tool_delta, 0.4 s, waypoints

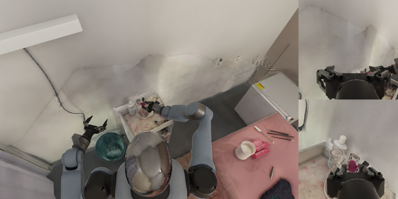R -78 1240 776, -65 50 57, 42 -38 82, 35. L -336 971 513, 26 27 93, 96 -3 -26, 103. Camera 1398, -2 83 55, 100 2 0

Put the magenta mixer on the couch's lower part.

R499500500501501500496
